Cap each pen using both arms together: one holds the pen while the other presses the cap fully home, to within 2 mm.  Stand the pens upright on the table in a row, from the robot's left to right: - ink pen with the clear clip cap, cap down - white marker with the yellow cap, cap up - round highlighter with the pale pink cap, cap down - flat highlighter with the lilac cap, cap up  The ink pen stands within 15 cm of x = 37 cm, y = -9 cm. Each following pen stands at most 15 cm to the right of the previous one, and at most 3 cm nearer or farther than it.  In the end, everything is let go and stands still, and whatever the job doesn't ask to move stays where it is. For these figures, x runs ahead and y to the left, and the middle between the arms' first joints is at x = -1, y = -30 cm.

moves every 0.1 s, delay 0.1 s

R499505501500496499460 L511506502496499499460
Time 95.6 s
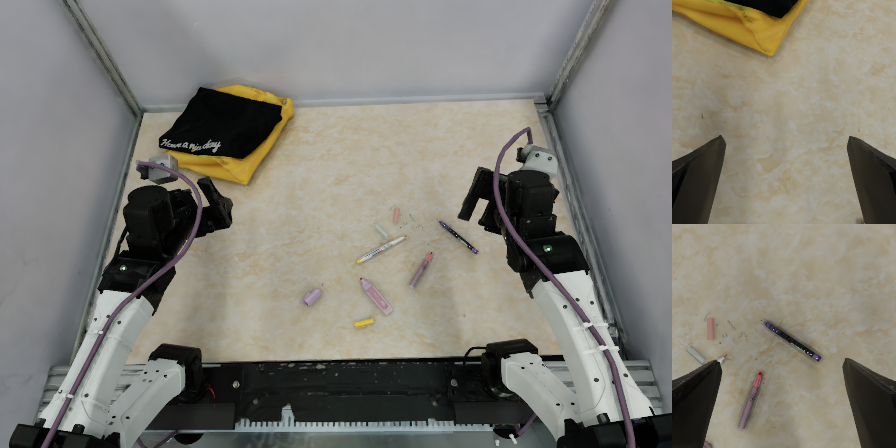C561 R565690364507556583595522477089 L430689368505543590597476505088

R499510503499493498460 L522512503492498497460
R498515504499489497460 L533517505489496496460
R498514508500487496482 L538515507488494495487
R496512510501485496487 L537509509489491495492
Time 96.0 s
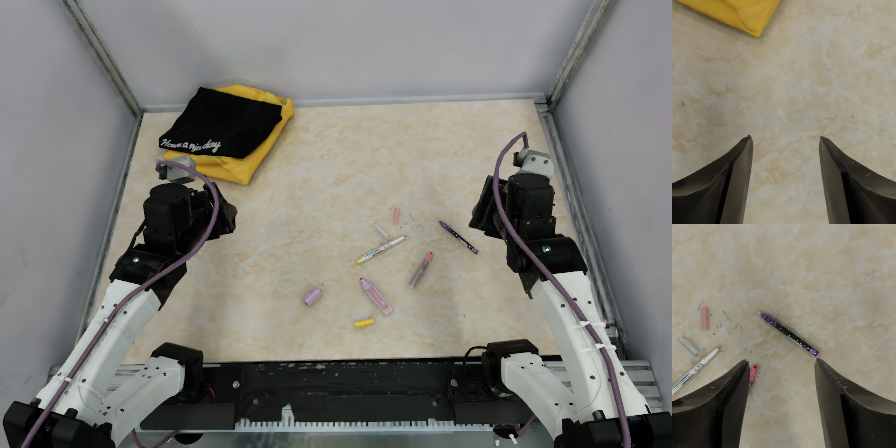C561 R565694363504559581596520481042 L438695368508551585597476505043

R495506510502488497495 L523498508494490495500
R494505510503487497500 L523496509495489495500
R495505511504487497500 L525499509494489495500
R496509511503486497500 L534504510491490495500
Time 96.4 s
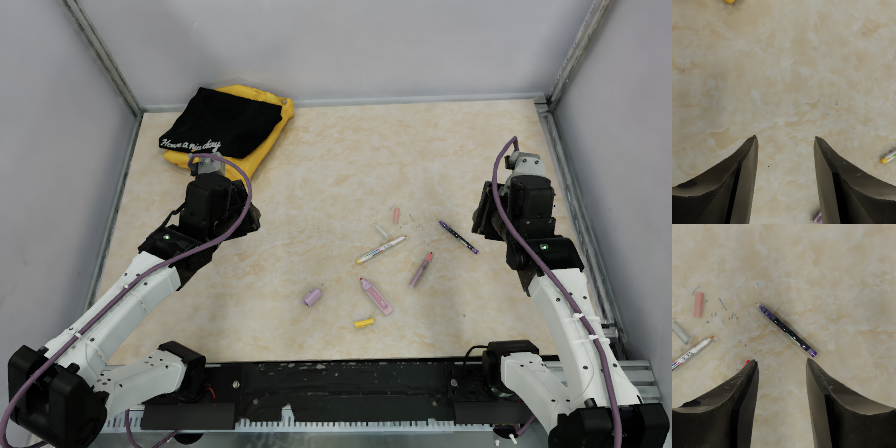C561 R565699364497560580598517491034 L448700369507561579596474512039

R497506510503489497500 L527503508493492495500
R495505510503488497500 L526504507493491495500
R495504511503487497500 L527503507493491495500
R496508511503486497500 L538504509492491495500
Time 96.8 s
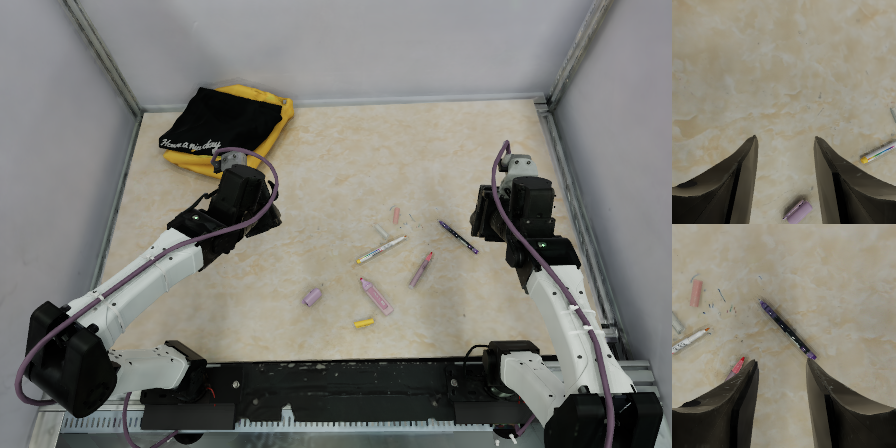C561 R564702365490561578599515500034 L458704370505569572594473519039

R497507510503489498500 L530503507494493496500
R496507509503488498500 L528504506493492496500
R495505510503488497500 L528504506493492496500
R496507511503486497500 L538505509491492496500
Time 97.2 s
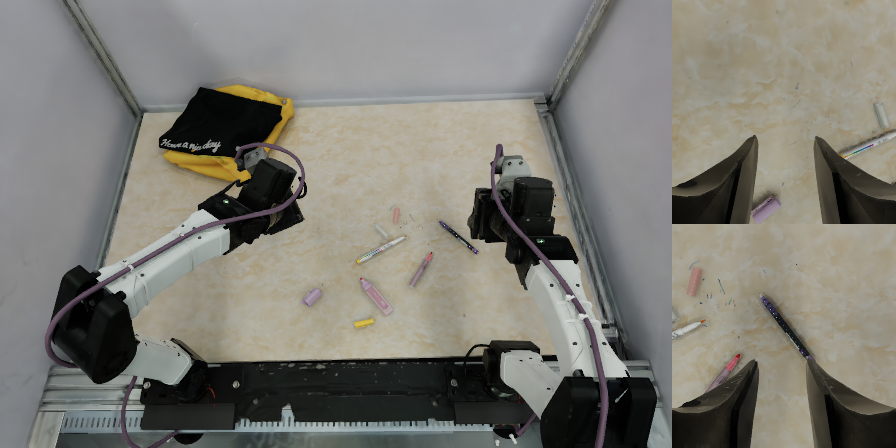C561 R564706366484563576599514509034 L469708372506575566593472524039

R497506509503489497500 L530505506493494497500
R497507509503488497500 L529508504492493497500
R496507509503487497500 L529508503490493497500
R496510510503486497500 L540508505489493495500
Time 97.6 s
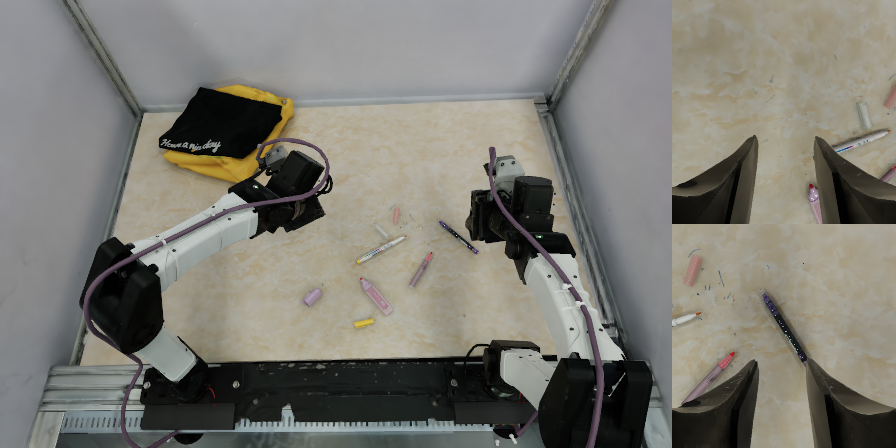C561 R564710367479564574598511518034 L479711374505580559591472531039

R497508508503489498500 L532507503491495496500
R496508508503488498500 L531510499489495496500
R496508509503486497500 L531510498487495496500
R496511511503484497500 L541511502486495495500
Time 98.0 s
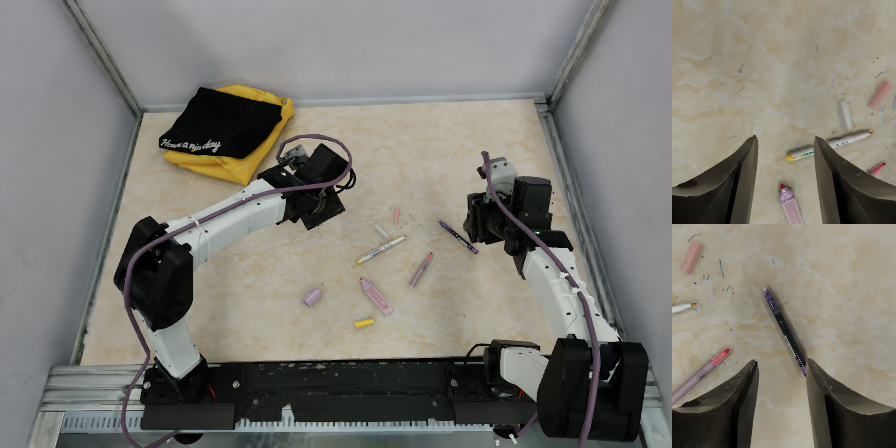C561 R563714368473566570596510528034 L489715376505585552589472537039

R497508509503487498500 L533510499489496496500
R496508509503486498500 L530514495486496496500
R496509509504485497500 L530514494485495496500
R495513509503483497500 L538514499483494494500
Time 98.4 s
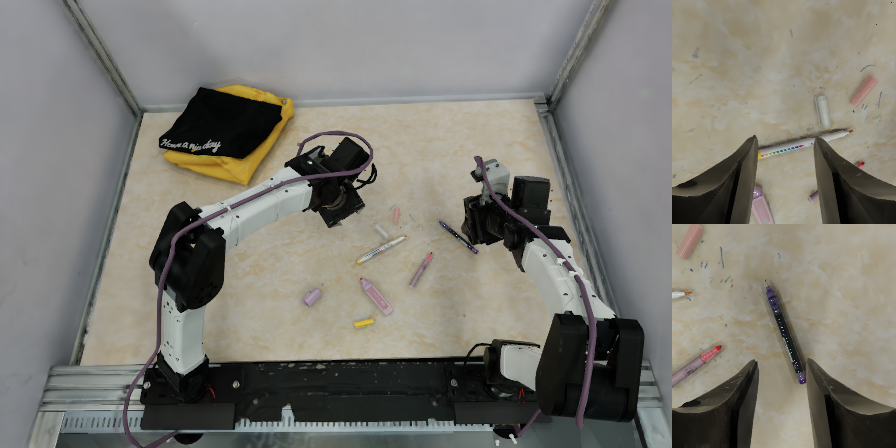C561 R563719369467568566592508538034 L499719378507590543586473543039

R496516509502481496500 L539520498481494494500
R496515509503481497500 L532522492480495496500
R496512509503482497500 L525519490481495496500
R496505511505485498500 L518512489484496497500
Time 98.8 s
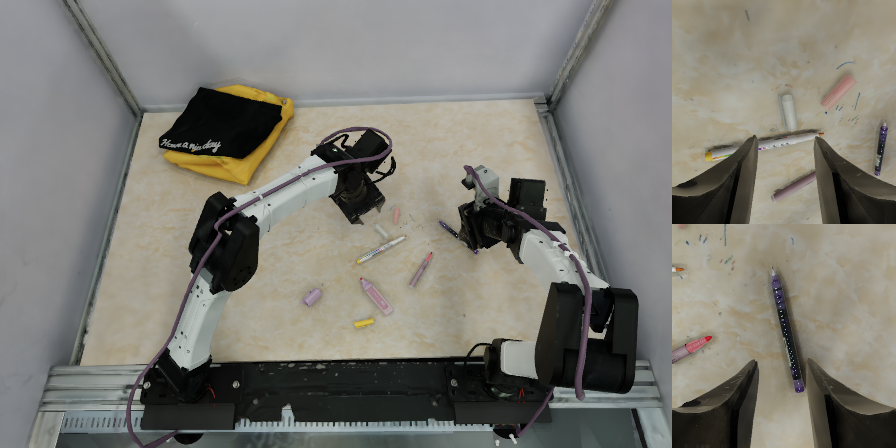C561 R563727369461572558586507550034 L511726381511595530583475550039

R496501511506486498500 L514509489485496497500
R497499513506488499500 L510508491487496498500
R498498513506489499500 L508508492488496498500
R498498513505490500500 L505509492489497499500
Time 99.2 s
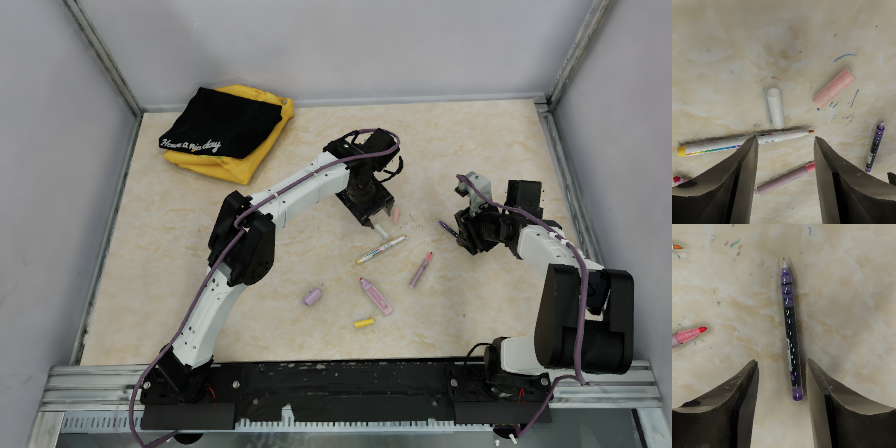C561 R563731368456573552580505560034 L517729380514597519580478555039

R498494513506492500500 L502505493491497499500
R498494513506494501500 L501504494494498500500
R498495512506496501500 L500504495495498500500
R498498512505497502500 L501506497497498500500
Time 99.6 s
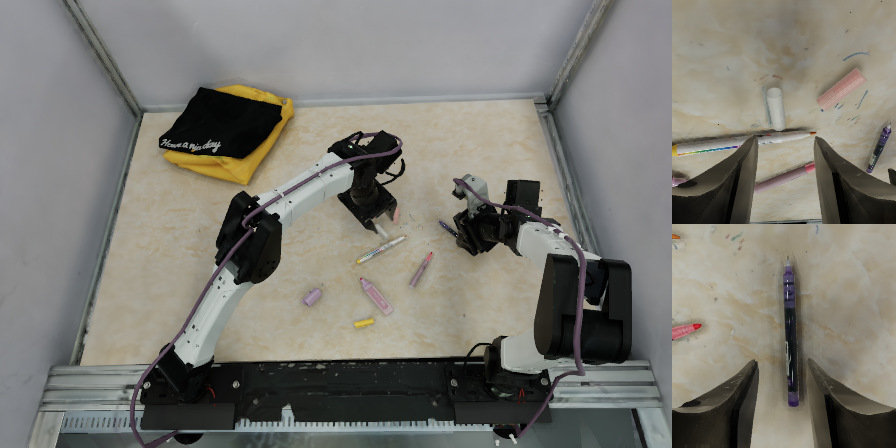C561 R563733369455574550577504564034 L518732378515598514580480557039

R498499510504497502500 L501507498497498500500
R498498508504497502500 L501506498497498501500
R498496506503497502500 L500504498
R498495506503498502500 L500503499
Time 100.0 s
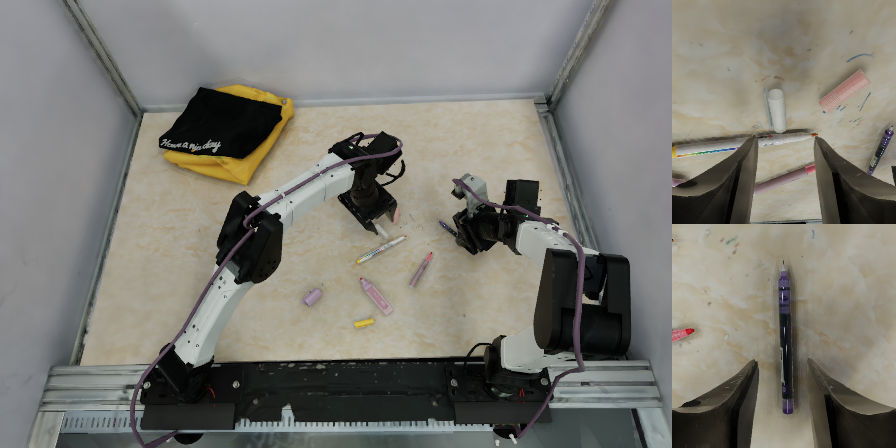C561 R563734370454573551576503565034 L518733378514598513579481558039

R497495505503498502500
R497495505503498502500 L500498499
R498496505502498502500 L500498498
R499497504 L499500497
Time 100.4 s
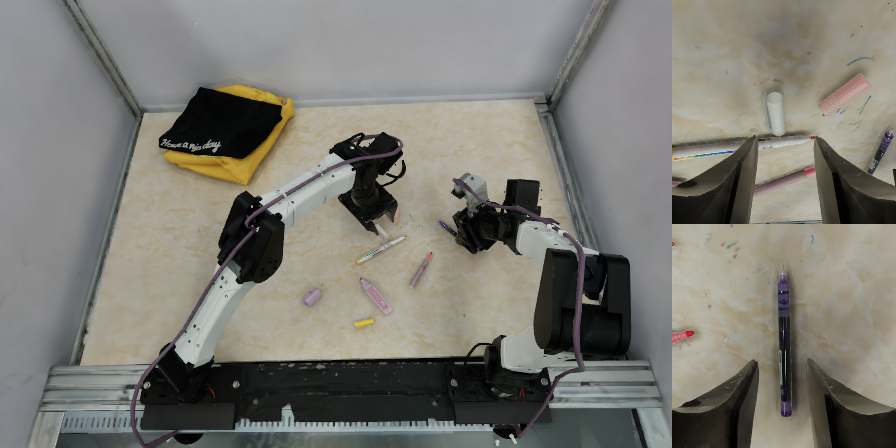C561 R562733371453572552576502565034 L519733378514598512579481559039

R499498503 L499501498
R500497503 L499501499
R500496504
R500496503
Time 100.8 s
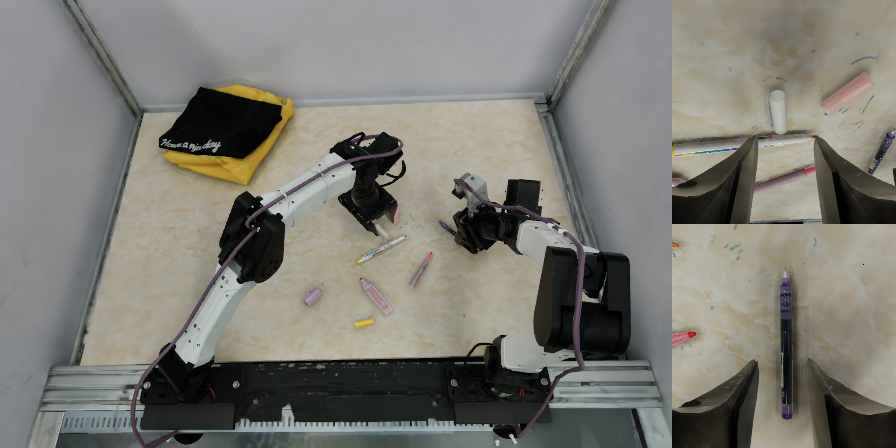C561 R562733371452571551575503566034 L518734378514598511579483559039

R500498501
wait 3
R500504499 L501504500501498499500
R500508500 L501509499500496499500
R500513500 L501514500500496499500
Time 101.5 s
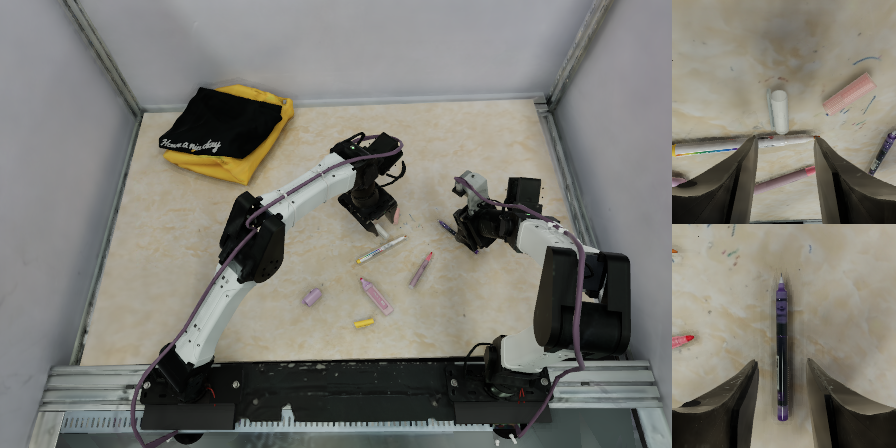C561 R562733372452571552575502566034 L518734378513599511578483560039

R500518499 L500515500501497499500
R500520498 L501513502
R500520495 L502513502
R500518495 L502508503
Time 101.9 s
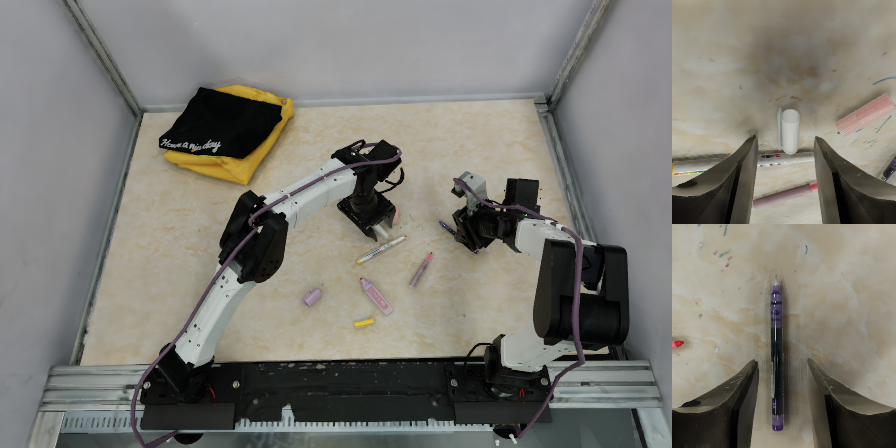C561 R562736373452570552575502566034 L518739377512599510577484562039

R500515495 L502506504
R500512495500501500493 L501506502501500499493
R500511494500501500493 L500506501501500500493
R499510493499501500490 L500506500501500500490
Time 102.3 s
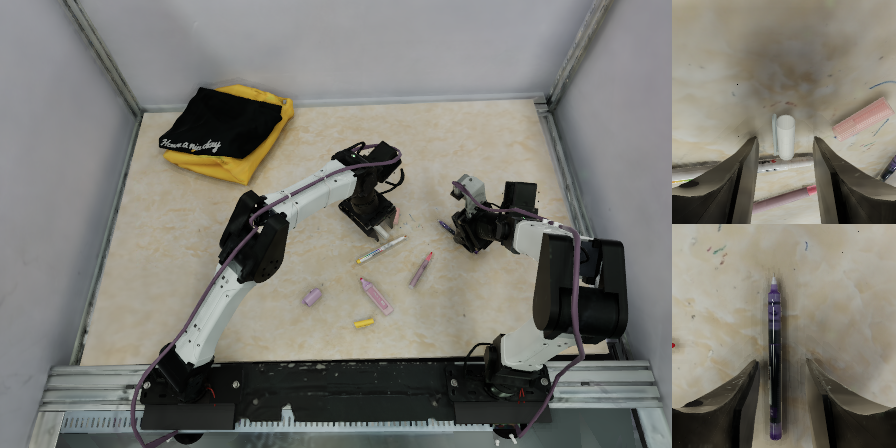C561 R562738374452570553575501566030 L519740377514598511576482562035

R499509494498501500494 L499506500501500500494
R500508494 L498506500
R500508493 L498506500
R500508493 L498505500
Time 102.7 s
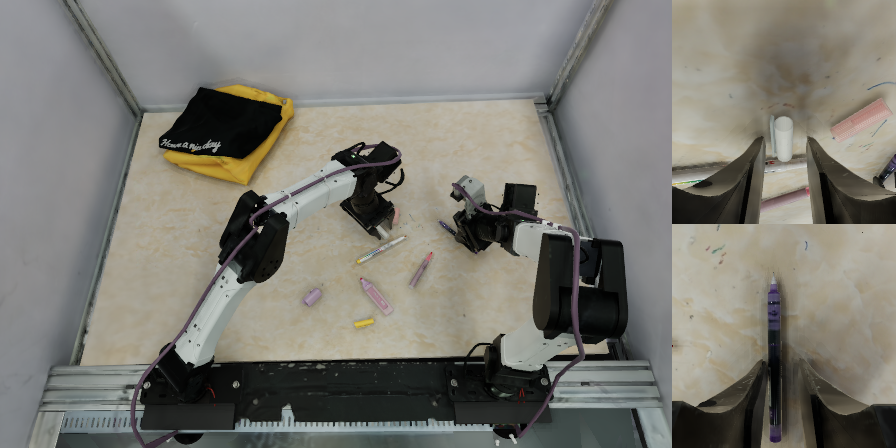C561 R562738373452570554575501566022 L519740378515598511576482562028

R500506495 L498505499
R500505495498501500478 L498505500500500501473
R500505495497501500478 L498505500500500501473
R501505495498501499487 L498504500500500501482
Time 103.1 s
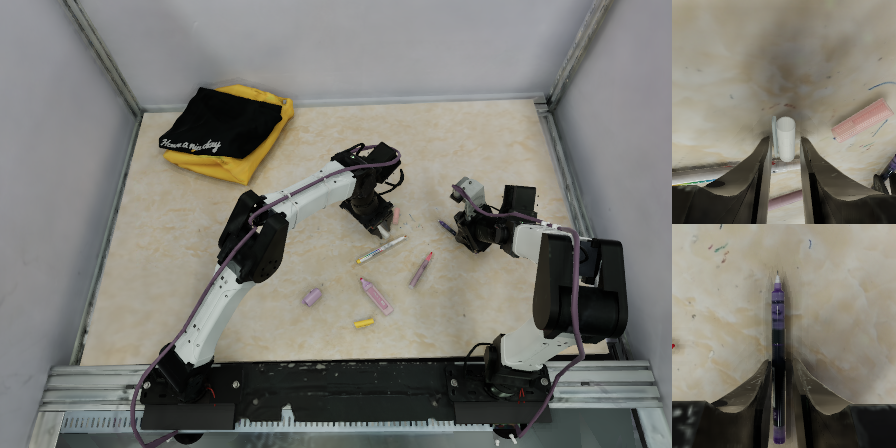C561 R562739373451569554575501566011 L519740378515598511576481562016

R502505495497501499493 L498504500500500501487
R502505495497501499493 L498504499499500502487
R502505495497501499493 L498504499500500502487
R502500495 L498498499
R502494495 L497493499
R500482494498500499493 L496481499
R497470493498499498493 L496471499501501501490
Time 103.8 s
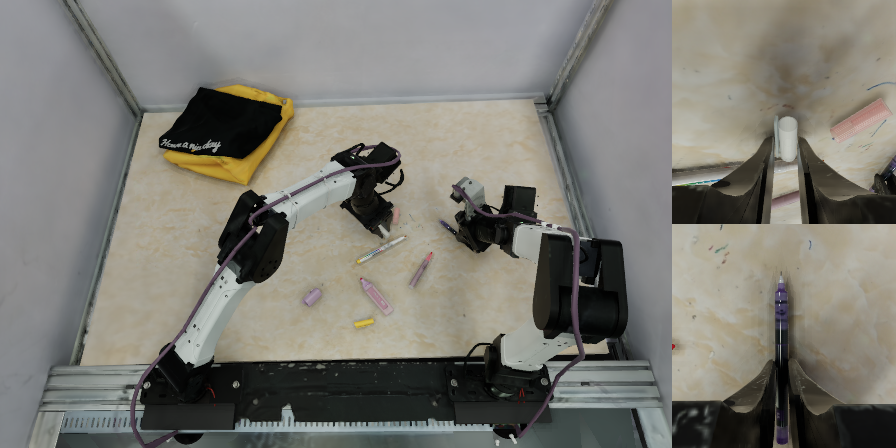C561 R562739373452569554575501566009 L519740378515598511576481562014

R495462495500495492493 L496464499507506499490
R492454502505490487493 L497459500513512495490
R492459508508489489493 L499460501513511495490
R496469509508492492493 L503459504513509494490
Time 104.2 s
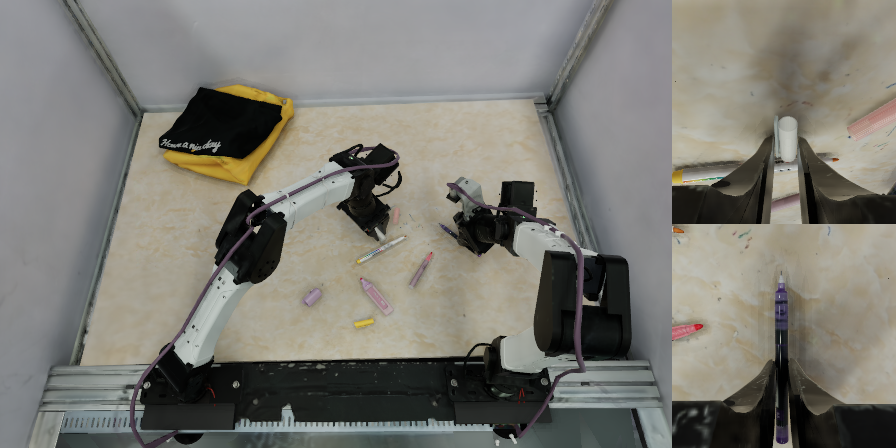C561 R561733369455575548573500568009 L515740375512599511579484559014

R501479508506496496493 L511461510511506493490
R500482510506497497493 L510470507509505494490
R499480513508497499493 L508473504506504496490
R498478515509497499493 L507473504506503496490
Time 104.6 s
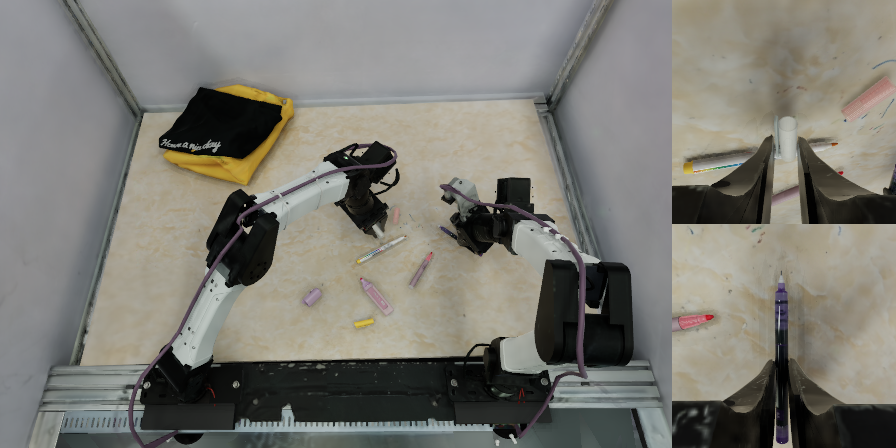C561 R561732367457578546571498571009 L515737376515598515581479555014

R498479515509497500493 L507473504506503496490
R498482512507498500493 L506475504505502496490
R498490507504499500493 L505482504503501497490
R497497502 L503493503
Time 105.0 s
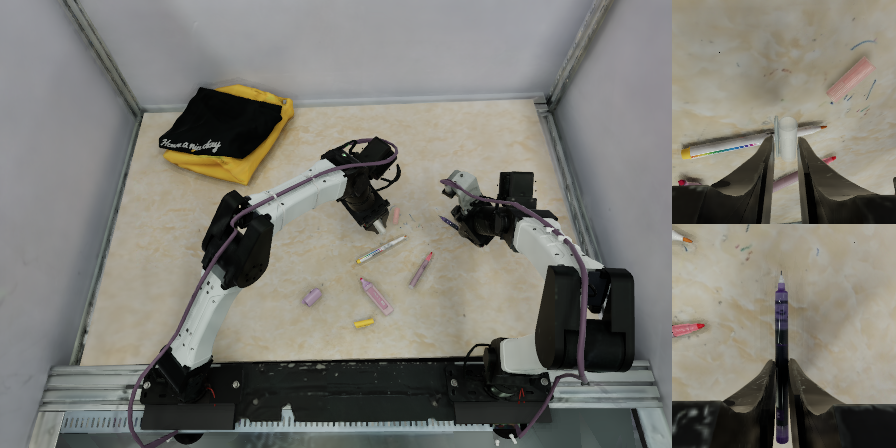C561 R561727371457575550569492571009 L517731376518596519582474552014

R497501500 L502502502
L499507499
L498508499
L498508498
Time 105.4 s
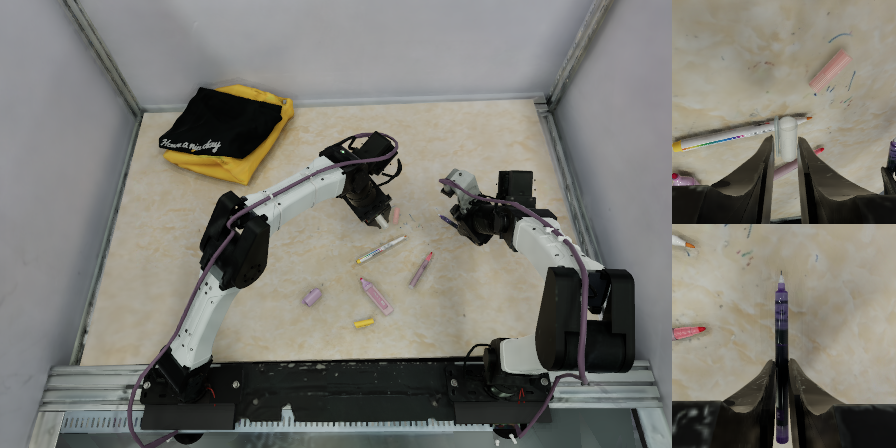C561 R561727371457575550569491572009 L518728377520596521581472551014

L498508498
L498508498
L498508498
L499507499
L499507499
L499506499
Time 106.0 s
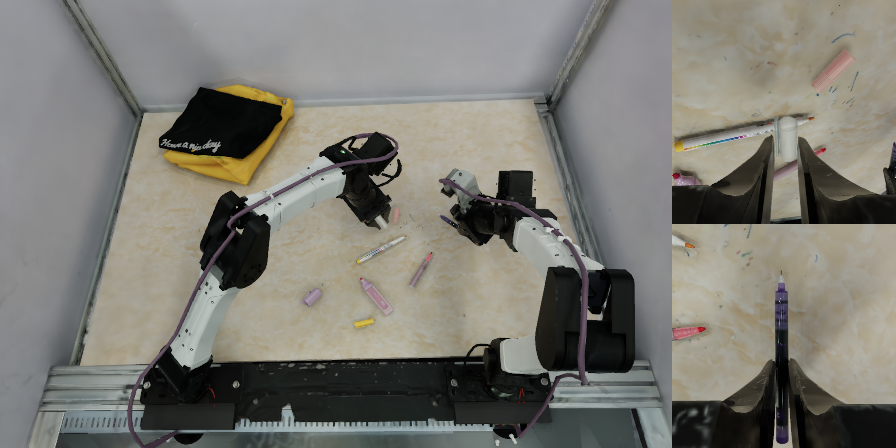C561 R561727371457575551569491572009 L517729377519596520581473551014

L500503500
hold
R500502499
R495494497501495495493 L499494499506505498490
R490486494502490489493 L497489497511511496490
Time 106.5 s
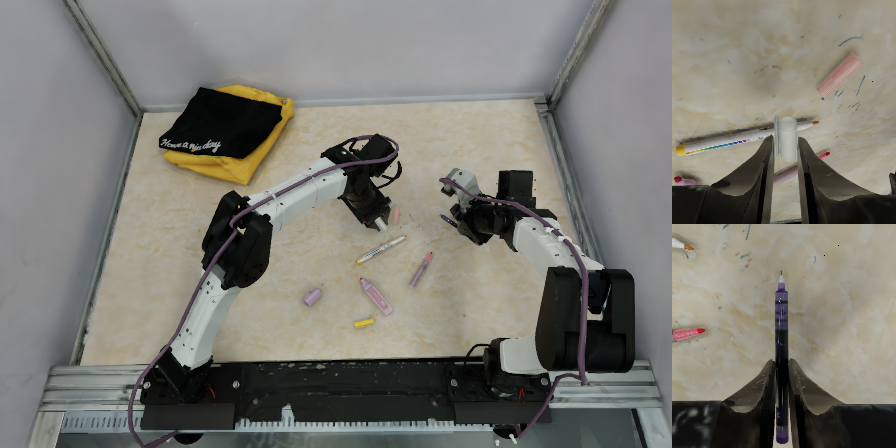C561 R560727371457574551569491572009 L517730377519596520582474551014

R485479492503487483493 L495485495517516494490
R487472492505486479493 L496472497522519491490
R489470491506486477493 L502460502527521487490
R491474489505487476493 L506458505529522486490
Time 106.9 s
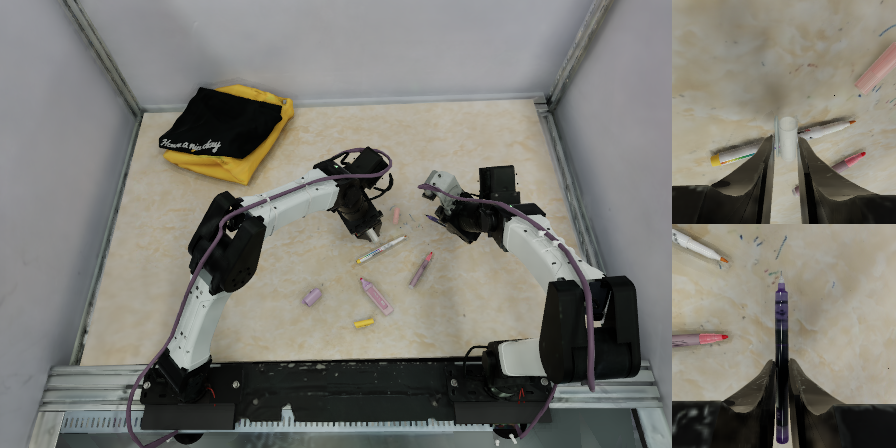C561 R553721370457577547557482580009 L512733372521595522587471540014

R490478486504487475493 L505465503529523487490
R490480486504487474493 L504472501528523488490
R490480486505488474493 L503476499527523488490
R490479487506488474493 L503475498527523487490
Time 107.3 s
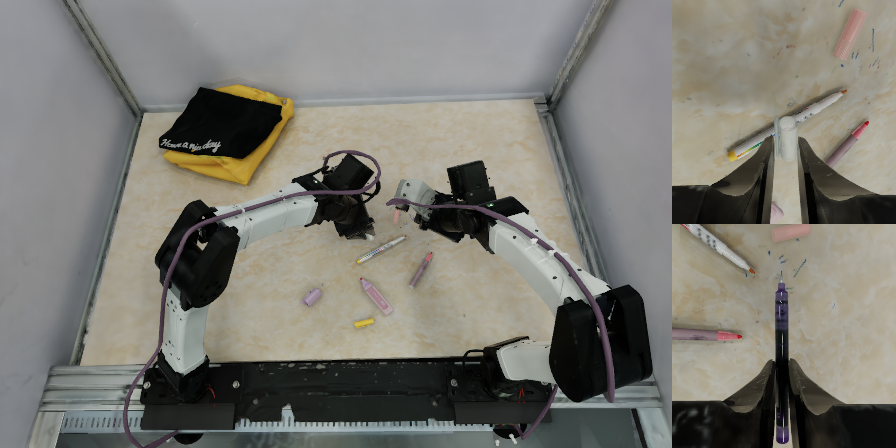C561 R545715367464582545537469587009 L509729371534587535590459516014

R490478487507489474493 L504473498528524486490
R489478488507489474493 L503472498528524485490
R489478489507489474493 L503472498528524485490
R489480490507489473493 L503473497528524485490
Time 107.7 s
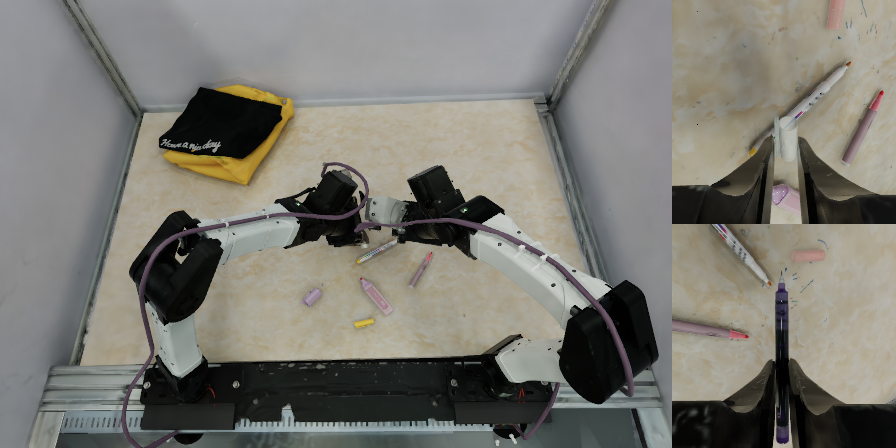C561 R536709362472585545516458589009 L507729366547578541588453490014

R489484490506489473493 L501474497528524485490
R489487490506489472493 L500474497529524485490
R490487490507489472493 L500474496529524485490
R489486491508489472493 L500474495529524484490
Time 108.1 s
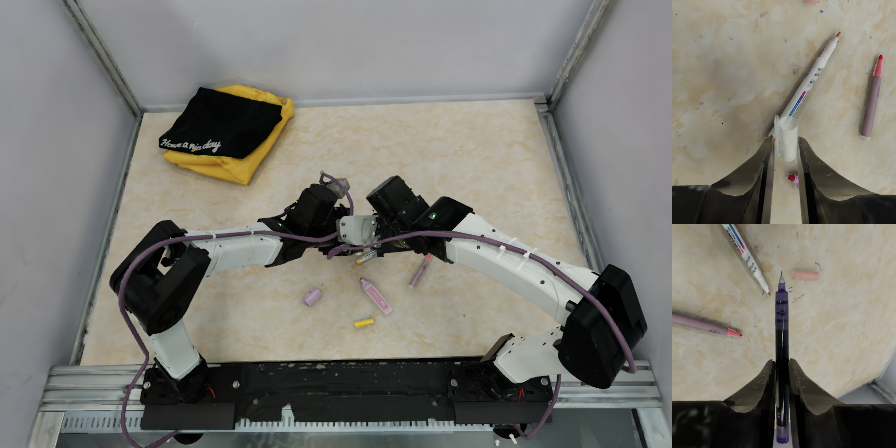C561 R526704359481587546493452588009 L504730363560567543580451465014

R489485492508489472493 L500473494530524484490
R489485493509489472493 L499474493530525484490
R489485494509488472493 L499473493530525484490
R490485494509488472493 L499472492531525484490
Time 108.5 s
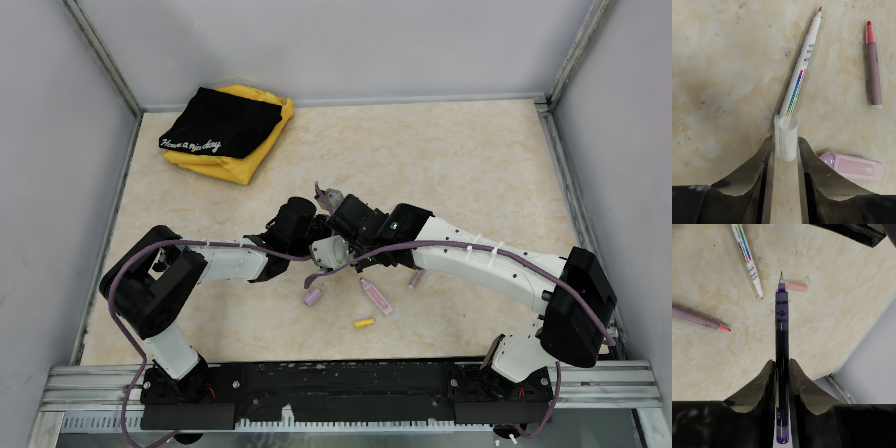C561 R517701355491587548471451582009 L500731360573555540567453442014

R491485495510487472493 L499472491531525484490
R491485496510487472493 L498474489531526485490
R492486496510486471493 L498475488530526485490
R492486497510486471493 L497479487530526486490
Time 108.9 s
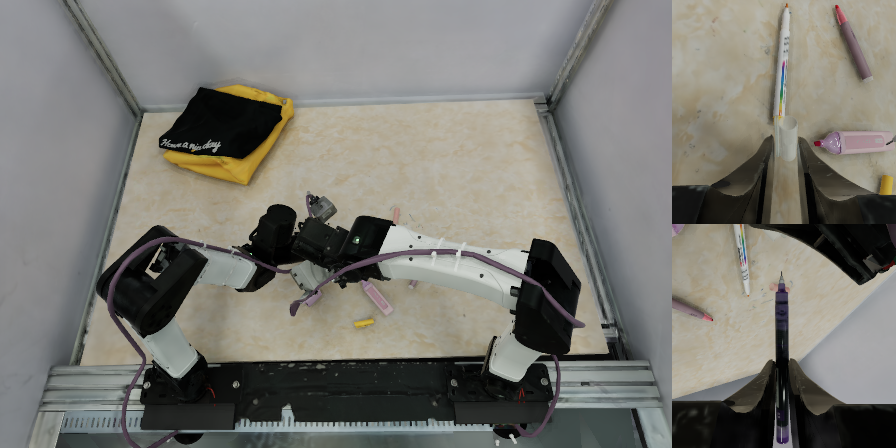C561 R508699351499585552450454574009 L498729358585540534550461422014

R493486498511485471493 L497484485528526487490
R495486499511485471493 L496487483528526488490
R496486500511484471493 L496485483528526488490
R496486502511484471493 L496484483527525488490
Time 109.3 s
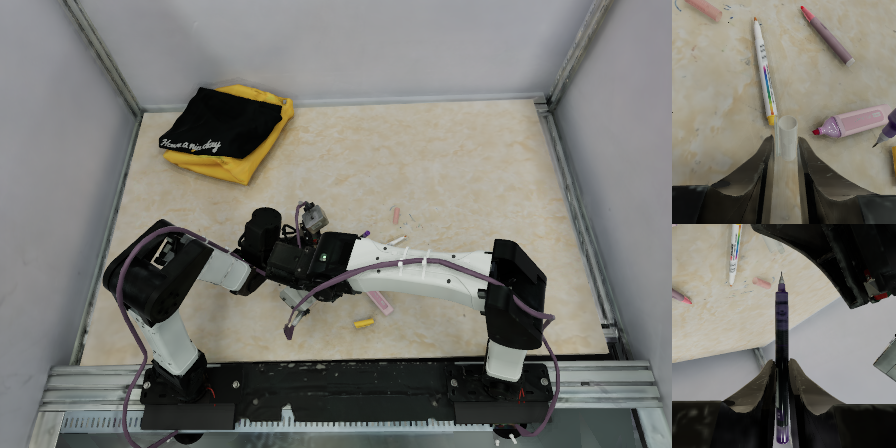C561 R501698348507582557432462562009 L496728356594527523530474408014

R501487504510488476493 L497485485522520490490
R502487505510488476493 L497486485522520491490
R503487505510488477493 L496487484521519492490
R503486505510489478493 L495489486519517493490
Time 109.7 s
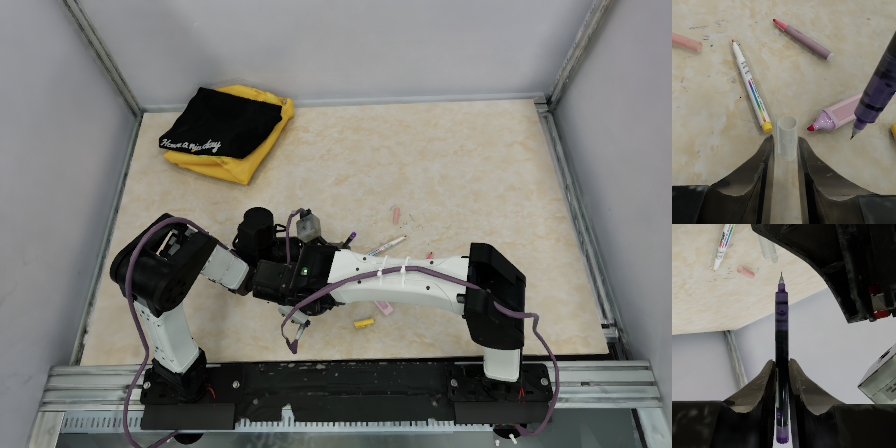C561 R498697347512577562419471551009 L496726355598517511513489401014

R503488505509488478493 L495490487518516493490
R503488506509488478493 L496490488517516493490
R504489506509491481493 L497488489514514494490
R503490506508493484493 L498485491511511494490
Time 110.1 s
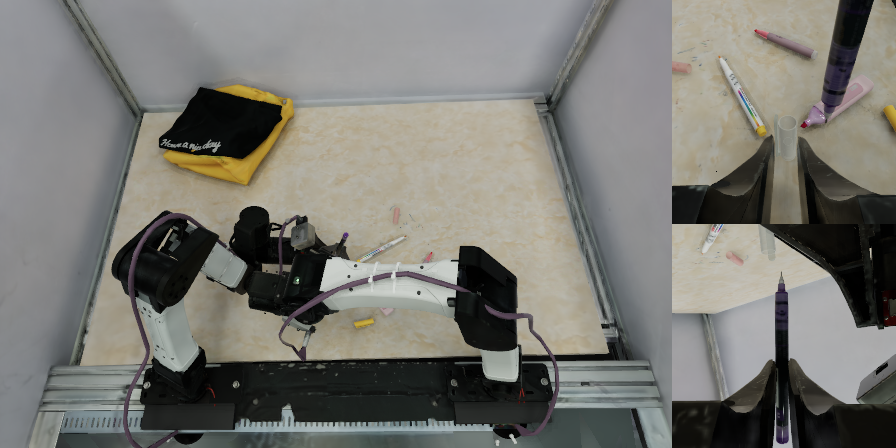C561 R496697347514574566412479542009 L495725352599513500500501400014

R504492506507495487493 L499484493509508495490
R505490506507497489493 L499485495507505496490
R506489507507497490493 L499486497507504496490
R506489506507498491493 L499486498507503496490
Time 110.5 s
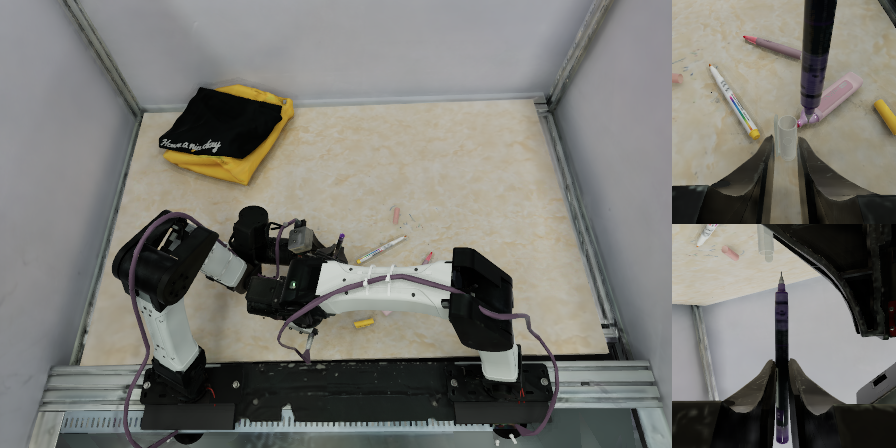C561 R495697347515572567410483539009 L495725351599511496495504400014

R507489506506498491493 L499486498507503496490
R507489506506498491493 L499486498507503496490
R506490506506498492493 L499487498506503497490
R504492505505499494493 L499490499505502497490
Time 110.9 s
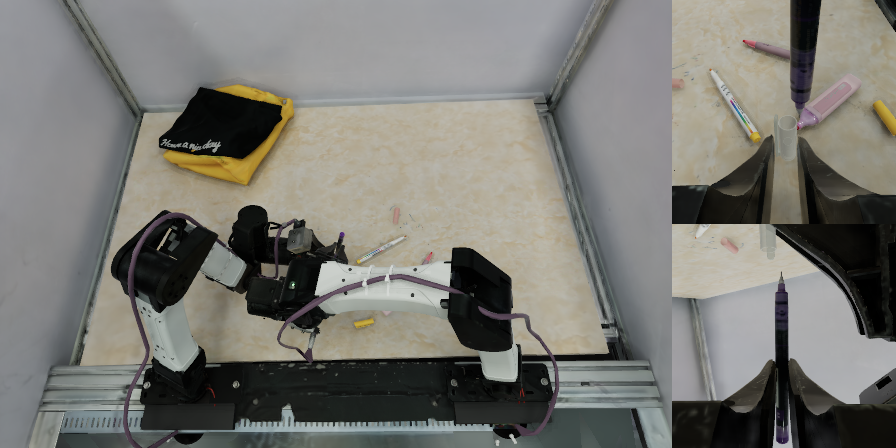C561 R496696347517570569409485538009 L495723351599510494494506400014

R503494503503499496493 L499495499503501499490
R502497502
L499503499
L499503499
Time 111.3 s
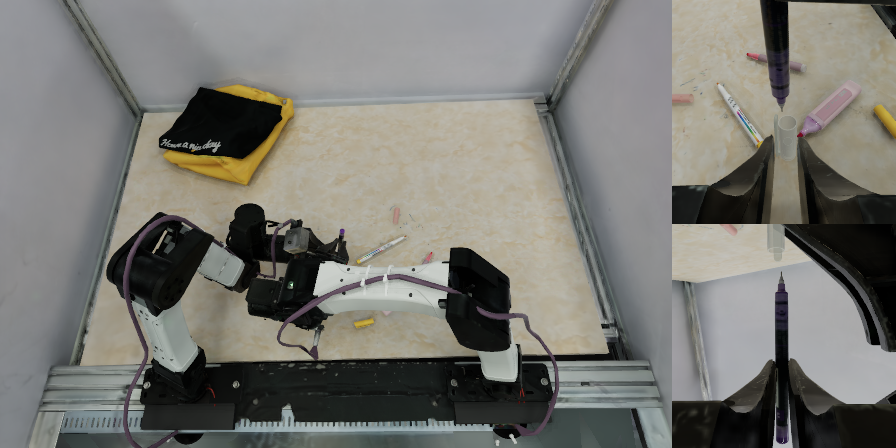C561 R496694348520567572407489536009 L495720351599508493492512401014

L499503499
L499503499
L499503498
L499503499
L499503499
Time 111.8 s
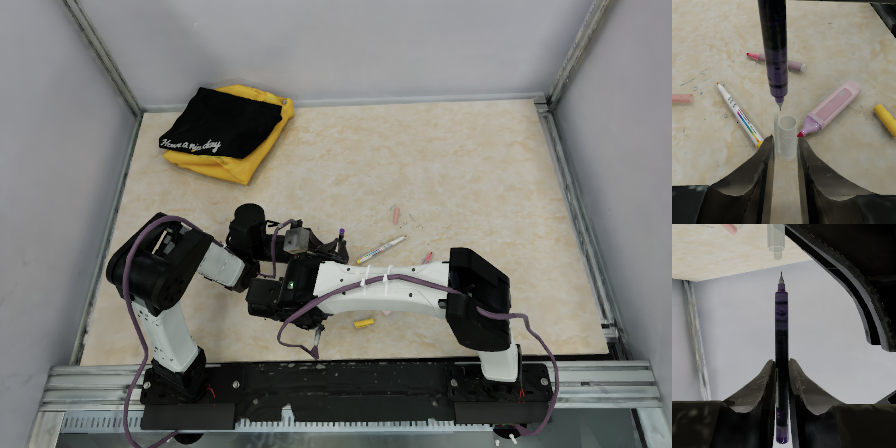C561 R496694348520566572407489536009 L495720351599508493492511401014

L500503499
hold
hold
hold
